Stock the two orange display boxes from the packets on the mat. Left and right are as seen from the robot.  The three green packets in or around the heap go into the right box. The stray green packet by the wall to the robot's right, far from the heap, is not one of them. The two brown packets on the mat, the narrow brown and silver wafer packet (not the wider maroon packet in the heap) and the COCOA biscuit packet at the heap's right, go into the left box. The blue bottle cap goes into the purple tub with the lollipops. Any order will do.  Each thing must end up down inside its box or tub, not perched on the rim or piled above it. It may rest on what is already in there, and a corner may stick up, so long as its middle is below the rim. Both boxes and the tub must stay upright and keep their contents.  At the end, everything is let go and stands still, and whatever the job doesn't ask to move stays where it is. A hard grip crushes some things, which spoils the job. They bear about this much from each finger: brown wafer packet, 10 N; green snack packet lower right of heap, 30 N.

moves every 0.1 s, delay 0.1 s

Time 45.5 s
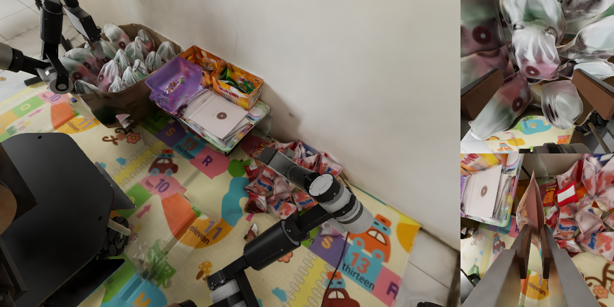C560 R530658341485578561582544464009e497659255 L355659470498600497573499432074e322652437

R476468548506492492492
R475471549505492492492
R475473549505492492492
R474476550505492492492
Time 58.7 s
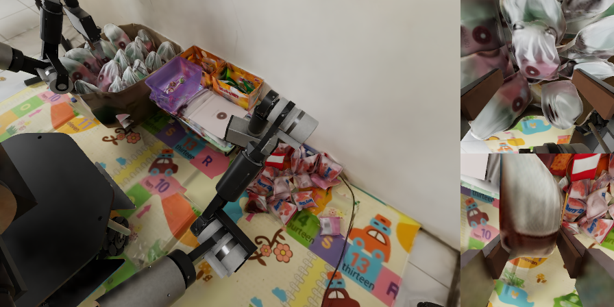C560 R510663351489597520594517471039e486649285 L355659470498600497573499432074e322652437

R480466551515499498500
R478471552514499498500
R477474554514498498500
R476479555514498498500
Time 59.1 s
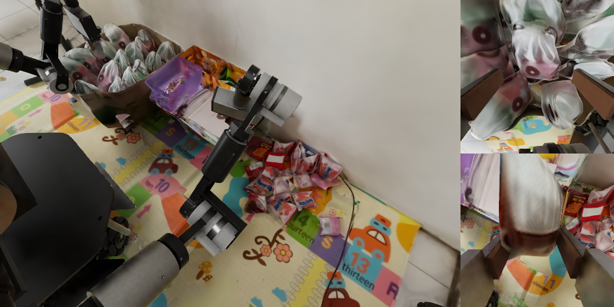C560 R501649374491590542595520477039e478644295 L355659470498600497573499432074e322652437

R476484556513499498500
R475489557512499498500
R474492557512498498500
R474495557512498498500e487498507
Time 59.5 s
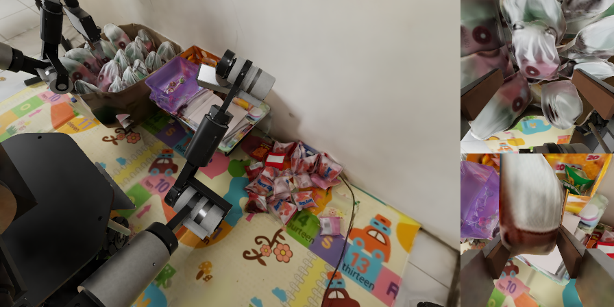C560 R491642400493580560596521483039e469642302 L355659470498600497573499432074e322652437

R474497558512499498500e491498506
R476498557512499498500
R475497557512499498500
R474497557512499498500
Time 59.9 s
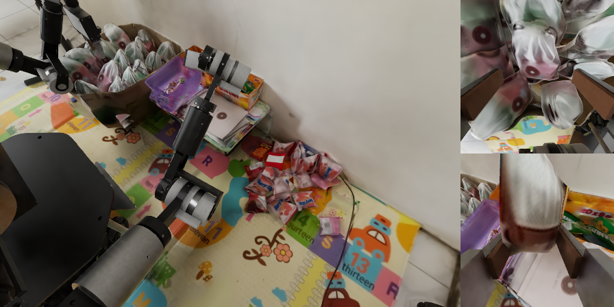C560 R480640426495566575597520488039e463640306 L355659470498600497573499432074e322652437

R474497557511499497500e492488511
R474497557511499497500e496484512
R475497556512499497500
R475500555511499498500
